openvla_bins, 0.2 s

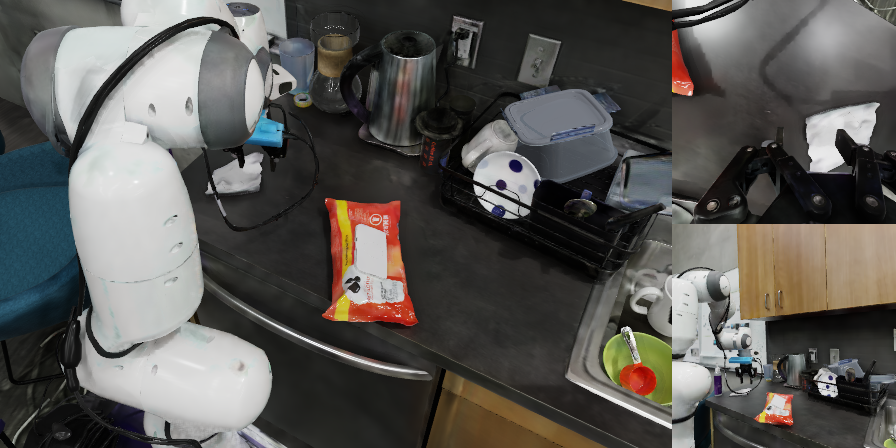R -160 -120 1189, -1 66 75, -99 -11 9, 62. Camera 1014, 0 -68 -74

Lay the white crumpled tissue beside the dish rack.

122 124 133 127 125 123 177
